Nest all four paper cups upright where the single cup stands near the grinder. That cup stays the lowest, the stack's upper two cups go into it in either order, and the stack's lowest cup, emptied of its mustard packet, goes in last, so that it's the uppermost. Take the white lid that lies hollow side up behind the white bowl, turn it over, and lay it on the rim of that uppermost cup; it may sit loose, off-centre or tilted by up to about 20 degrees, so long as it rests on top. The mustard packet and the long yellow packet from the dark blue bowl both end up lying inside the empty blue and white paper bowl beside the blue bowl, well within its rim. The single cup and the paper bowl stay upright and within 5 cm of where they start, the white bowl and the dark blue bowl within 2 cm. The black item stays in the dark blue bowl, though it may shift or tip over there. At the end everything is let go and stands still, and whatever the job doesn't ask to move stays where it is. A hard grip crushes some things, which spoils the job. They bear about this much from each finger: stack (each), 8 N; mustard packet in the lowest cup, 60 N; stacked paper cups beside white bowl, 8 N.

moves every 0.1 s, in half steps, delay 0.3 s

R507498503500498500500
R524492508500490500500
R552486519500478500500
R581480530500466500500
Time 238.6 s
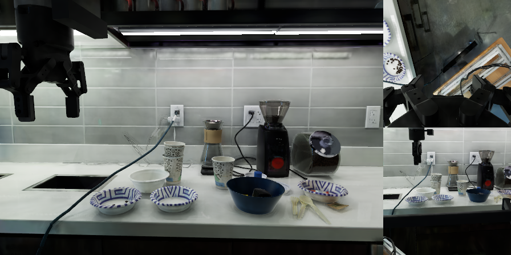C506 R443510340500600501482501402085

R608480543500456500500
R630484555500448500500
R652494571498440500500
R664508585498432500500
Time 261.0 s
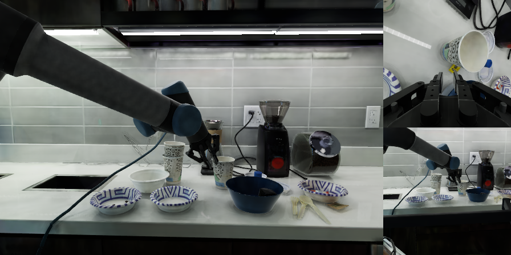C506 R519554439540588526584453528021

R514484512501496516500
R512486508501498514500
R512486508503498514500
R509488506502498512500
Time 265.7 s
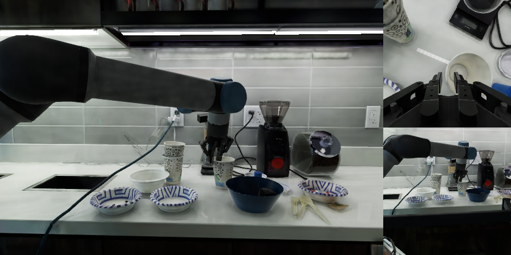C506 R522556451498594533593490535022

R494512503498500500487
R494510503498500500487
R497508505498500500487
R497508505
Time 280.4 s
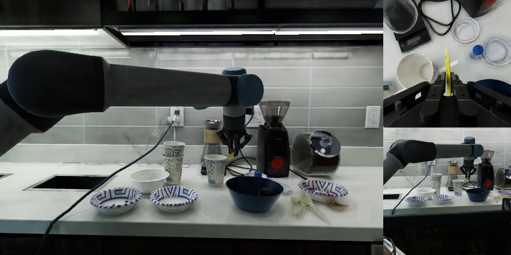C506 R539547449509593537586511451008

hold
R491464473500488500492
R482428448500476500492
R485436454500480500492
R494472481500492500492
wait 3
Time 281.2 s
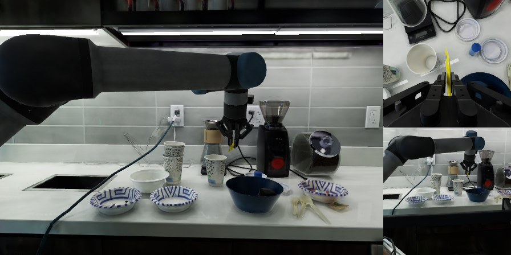C506 R537538442505593537591511460008

R496504501500498502492
R487510494500494502492
R473520487498490500492
R457530476498486500492
R441538468498484500492
R426546461500480500492
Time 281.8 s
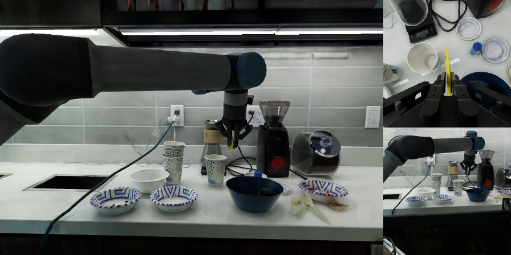C506 R536539442504593537591512461008

R412554453500478500492
R401558447500476500492
R392560445500476500492
R388560444502476500492
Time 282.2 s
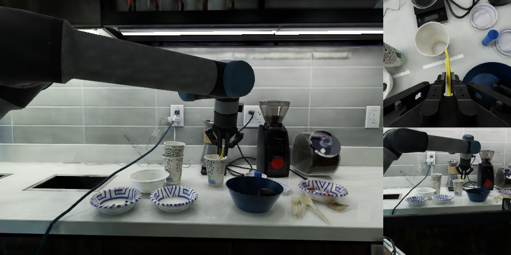C506 R525546436500593536595512471008

R388560444502478500492
R394554446502480502492
R408546452500484502492
R428536463502488500492
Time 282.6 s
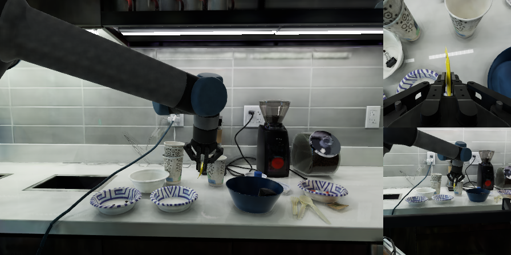C506 R506557426494593536598512486008

R455522476500492500492
R480510490
R496502499
hold
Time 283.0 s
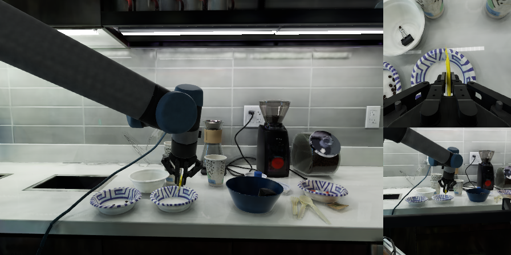C506 R490565418490593536599512495008

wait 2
R500514500
R500526500
R498536500
R498538500
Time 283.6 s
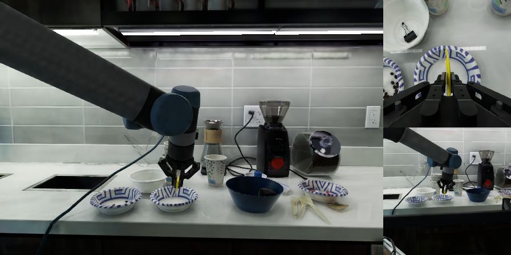C506 R489566417490593536599512496008

R498540500
R498540500
R498538500
R498534498
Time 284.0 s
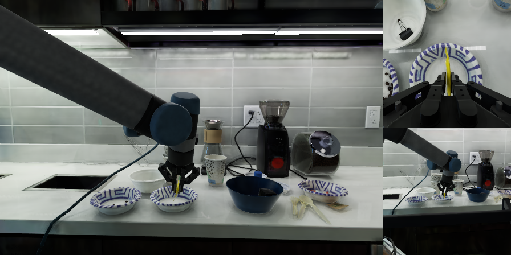C506 R489570417490593536599512496008

R498524498500500500528
R498516498500500500528
R498510500500500502528
R498508500500500502518
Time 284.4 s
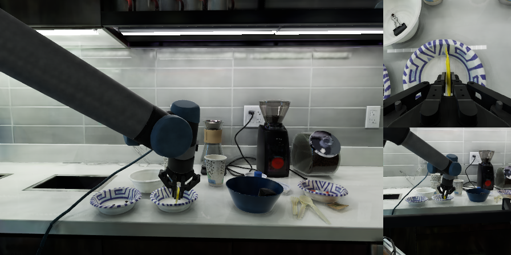C506 R489575417490593536599512496008

R498508500500500502506
R500504498
hold
hold
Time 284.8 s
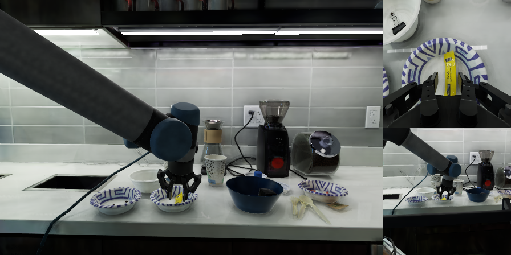C506 R488577417490593536599512496036

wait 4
R500480500
R500458500
R500436502500500500486
R500430502500500498486
R502450502500500498486
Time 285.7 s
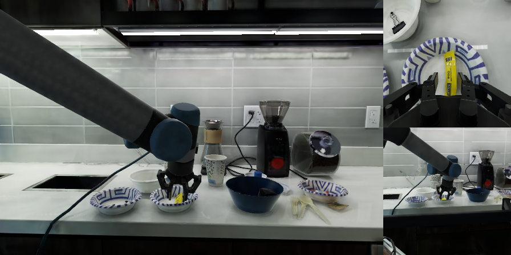C506 R488576417489593536599513496036

R502474502
R501490504
R501492504
R500492502
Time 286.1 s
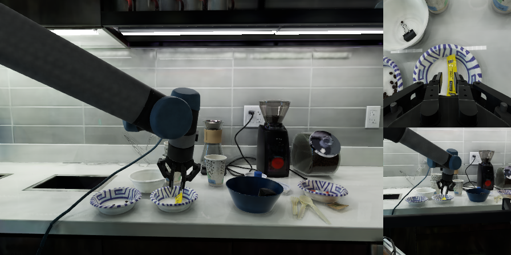C506 R488567417489593536599513496022

R500492502
R500494502
R500496502
R500496502
hold
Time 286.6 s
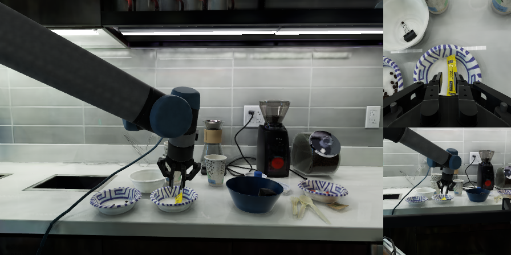C506 R488566417490593536599513496022

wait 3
R501492508502496498500
R502474532505482495500
R500448563508464488500
R493426595509446484500
R484412611512436479500
R475404619514430479500
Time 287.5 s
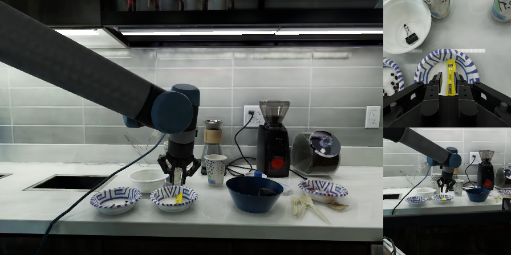C506 R489564418490593537599511499022

R466406614514432479500
R462414603513438481500
R462434582512450486500
R473460552507468493500
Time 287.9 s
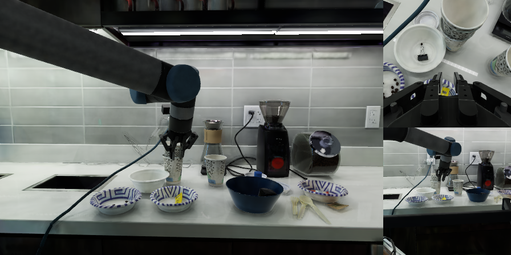C506 R486545439487591540591495541022

R486488523504486497500
R497506505
R500512500
R500508500
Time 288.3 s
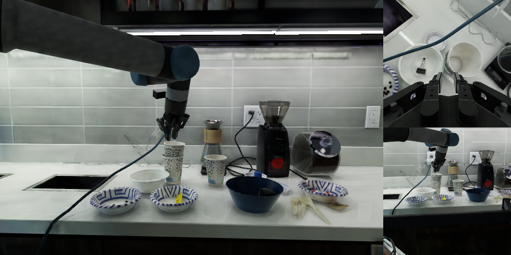C506 R480533453484589542575484564022

R502508500
R502508500
R500506500
R500504500
hold
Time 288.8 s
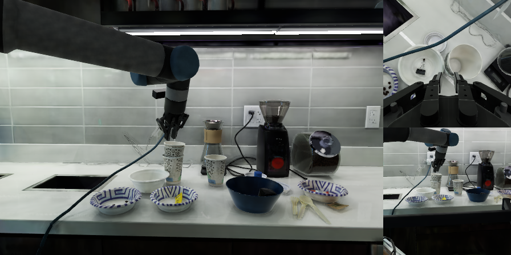C506 R480533453483589542575484564022

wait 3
R495508507498500502500
R491512518
R486516525499500504500
R490508520
R489510518
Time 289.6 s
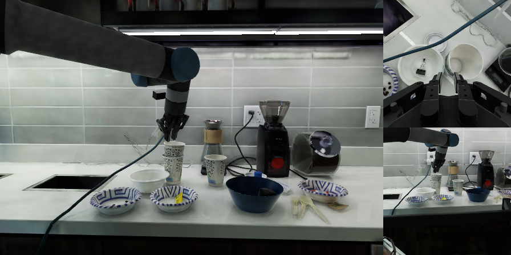C506 R480534454483589541575485564022

R488512521498498502500
R485516527
R488512521
R491516516
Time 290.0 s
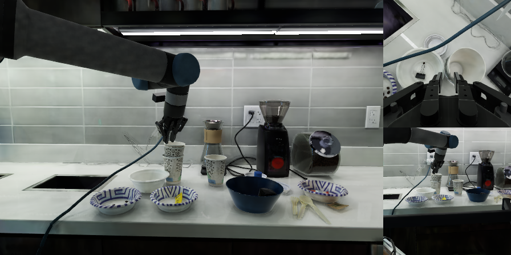C506 R478536457481589541575486564022

R494520513
R493528516
R494522513
R494524511
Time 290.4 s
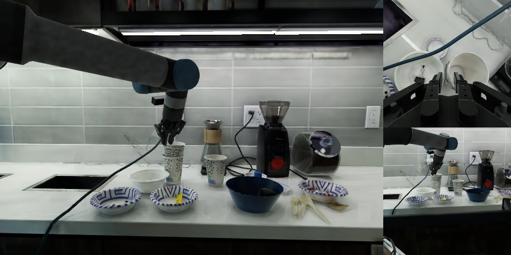C506 R476540460480589540575488565022

R494526511
R492530514
R494520509
R495508505
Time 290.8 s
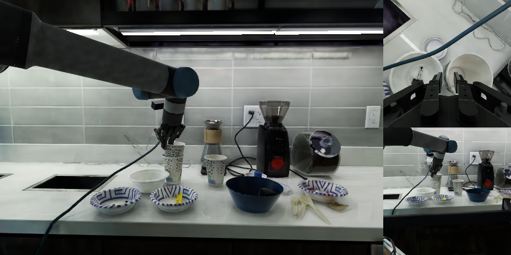C506 R475544462480589540575488565022

R498502502500500500489
R498500502500500500489
R498500502500500500490
hold
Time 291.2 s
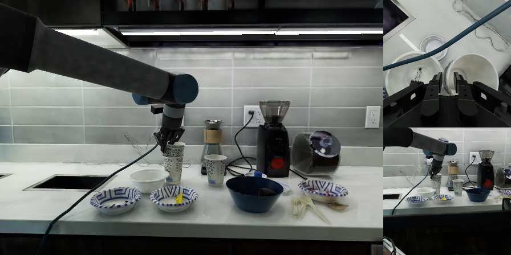C506 R475547463480589540575488565022

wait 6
R500498502510500488500
R502498502518500478500
R500500500525502471500
R502498500525502471500
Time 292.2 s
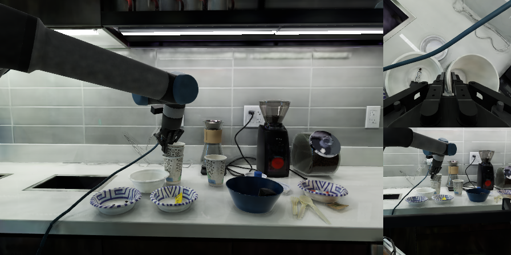C506 R474548464480589541575487565011

R500484498517500481500
R500470498507500493500
R500458498
R500458498
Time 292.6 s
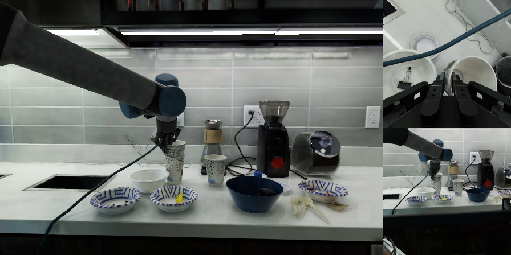C506 R475548464495585553572466561011

R500446500498500500500
R500438500496500503500
R500428500494500503500
R500426498495500505500
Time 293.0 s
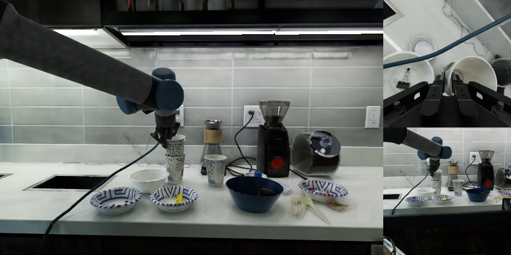C506 R475543464496584554571465561011

R500426498495500505500
R500432498495500505500
R500458498
R500482498
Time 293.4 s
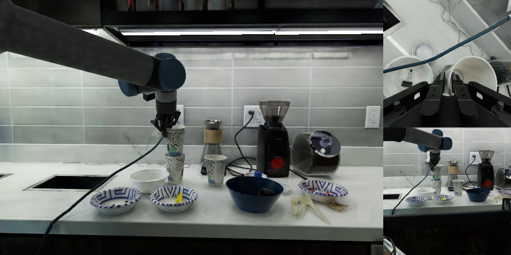C506 R475530464494586551572469562011

hold
hold
hold
R512500498
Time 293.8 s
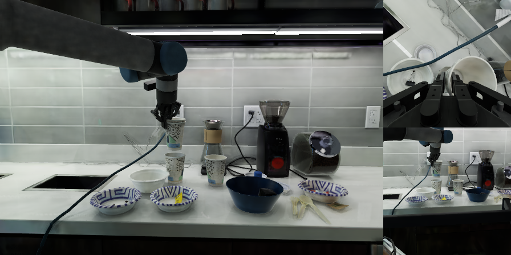C506 R475523464492587549573471562011

R524500496500502500500
R533500494500504500500
R535502493
R537504493498506500500
R537506493
R537506491498506502500
R539504491500506502500
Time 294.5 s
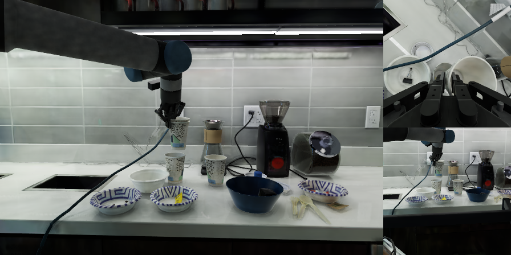C506 R480523463493587549574471561011

R529504494
R528504495
R529506494500504500500
R539504493
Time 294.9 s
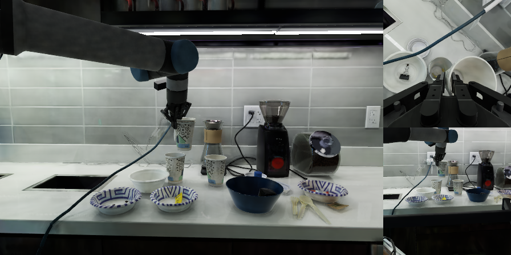C506 R485523462494587549576472559011

R539506493498506500500
R539504493
R539506491498506502500
R539504491
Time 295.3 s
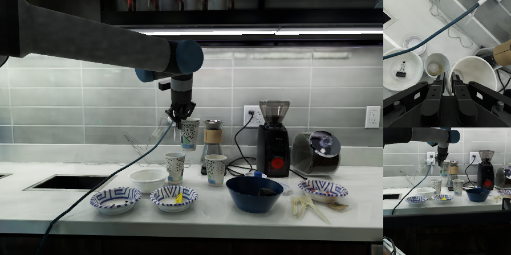C506 R490523461495587549577471557011

R539506491500506502500
R528506495
R528506495500506500500
R531504494
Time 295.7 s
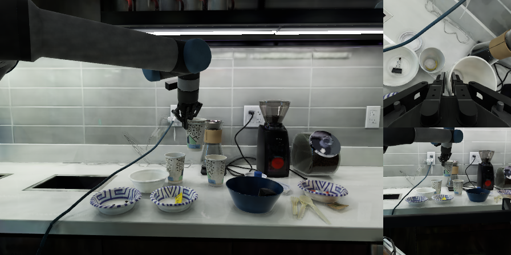C506 R495523460496587549578472556011

R539504491500506500500
R539504491
R539506493498506502500
R539506493
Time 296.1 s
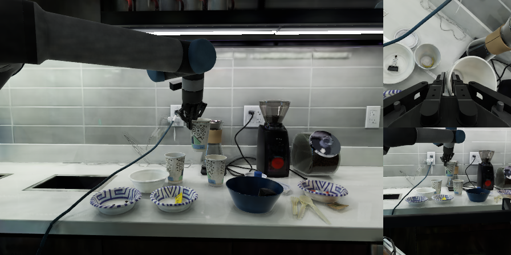C506 R500523460498587549580472553011

R539506493498506502500
R539506491500506500500
R529506493
R527510493
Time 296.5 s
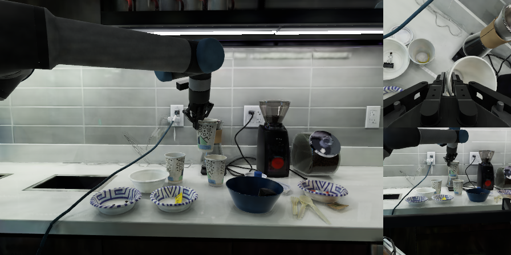C506 R506523459498587549581473552011

R529512493
R529512493
R523520494
R517528495
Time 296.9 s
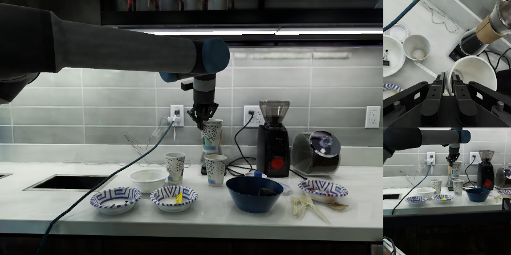C506 R511524458500587549582473550011

R513530495
R510532498
R506536499
R504540501498500502500
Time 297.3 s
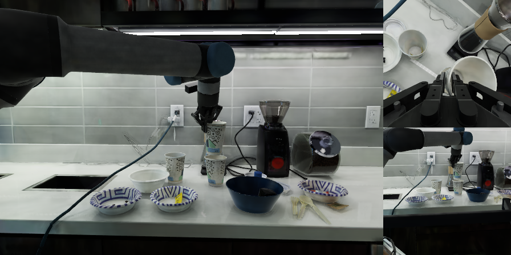C506 R514526457500587549582472549011

R502542502
R502542502
R502540502498500502500
R500540502
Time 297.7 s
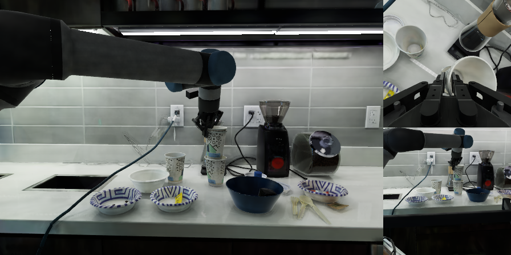C506 R515531457500587549582473549011

R500540502499500504500
R498542502
R499542504
R501542504498500502500
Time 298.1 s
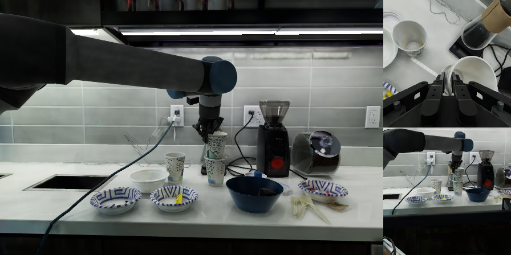C506 R515536458499588548583474550011

R501540504
R500538502
R500536500
R500526500498500502510
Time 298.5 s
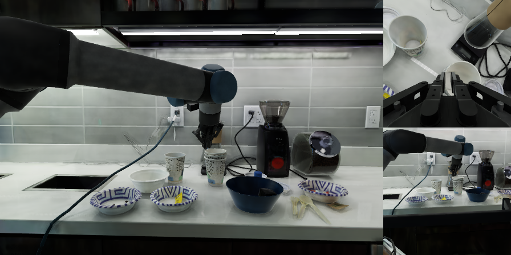C506 R515543458497588548583475550011

R498522498498500502510
R498520498496500503510
R498518498
R500514500
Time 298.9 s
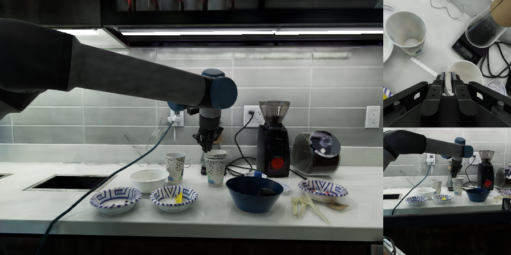C506 R515546459498588548583475550016

R500510500
R500506500
hold
hold
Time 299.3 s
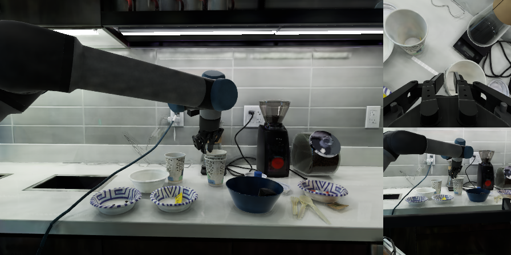C506 R515548458497588547583476550021

hold
R501474486
R503448471
R503428463
R504428465
R504448477
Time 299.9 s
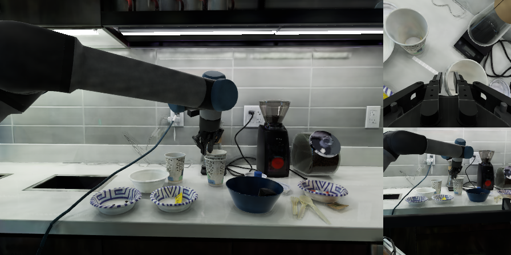C506 R515546457496588547583477550021

R504470487
R506486497
R504486497
R504486497
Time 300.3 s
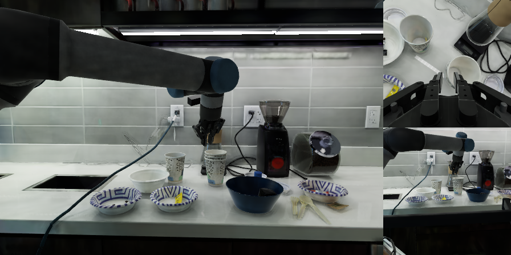C506 R515538452496589546583477551021

R503488495
R504492497
R502494498
R500496500
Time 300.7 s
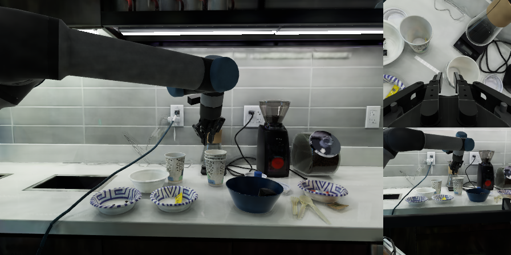C506 R515537452496588547583477550021

hold
hold
hold
R426518528491492504500
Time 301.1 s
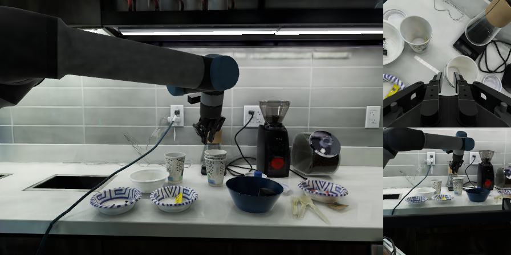C506 R515536452496588547583477550021

R284550565469474510500
R299546558471476509500
R312542541473478507500
R421518513488492502500
R435516512490492502500
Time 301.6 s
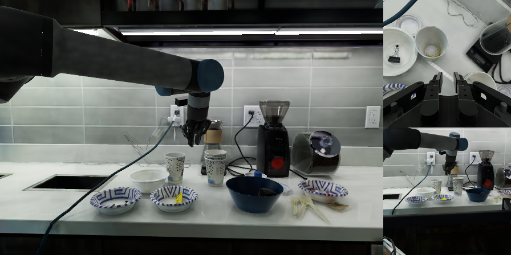C506 R495541458490592538579485559021

R494502501
R496502501
R496504501
R496504501
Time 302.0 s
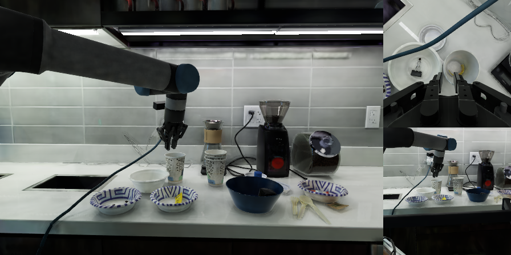C506 R479544461486595529576491565021

R498504500
R498504500
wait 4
R496514503
R491524508
R488532510
R489526508
R493528505
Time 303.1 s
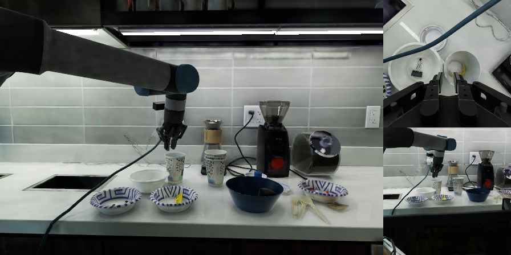C506 R478545462486595529575491565021

R493530505
R493536507
R493530507
R495530505
